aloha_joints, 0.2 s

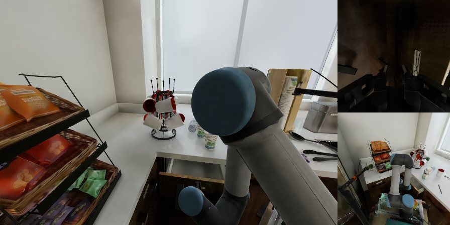R joints -182 -47 141 -200 -129 -37, 412 -36 -111, 19 -63 -75, 41 -64 65, 25. Camera 203 411 504, 64 -69 -34, -74 -68 0
[-3.178, -0.818, 2.457, -3.495, -2.245, -0.639, 0.30]

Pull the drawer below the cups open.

[-3.120, -0.834, 2.481, -3.453, -2.256, -0.568, 0.30]
